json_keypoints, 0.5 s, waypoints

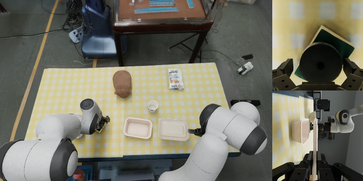R 293 -386 133, 20 98 -7, 2 7 100, 6. L 417 185 41, 0 0 -100, 3 100 0, 82. Camera 79 -49 1147, 45 -2 -89, -7 -100 -1
{"right": {"points": [268.4, -503.7, 141.0, 292.3, -387.3, 119.7, 292.8, -385.6, 145.5]}, "left": {"points": [417.5, 184.6, 161.5, 418.5, 235.6, 41.5, 415.9, 133.5, 41.5]}}

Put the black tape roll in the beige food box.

{"right": {"points": [268.2, -503.6, 140.8, 292.2, -387.0, 122.5, 292.6, -385.7, 142.5]}, "left": {"points": [418.6, 188.5, 165.3, 419.3, 219.9, 45.4, 417.3, 157.3, 45.3]}}
